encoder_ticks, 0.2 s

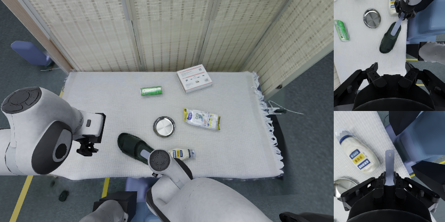R joints 8 0 38 -166 0 166 121, 242 -4 60, 0 0 -100, -86 50 0, 24. L joints -1 -39 1 -154 -1 113 46, 328 246 305, -3 -3 -100, -100 1 3, 85. Camera 207 -24 887, 39 -1 -92, 0 -100 1
2136,2051,2477,162,2046,3938,3422,24,2040,1600,2059,294,2037,3336,2566,85

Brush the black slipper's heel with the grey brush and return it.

2150,1996,2493,158,2154,3895,3347,0,2040,1600,2059,294,2037,3336,2566,85
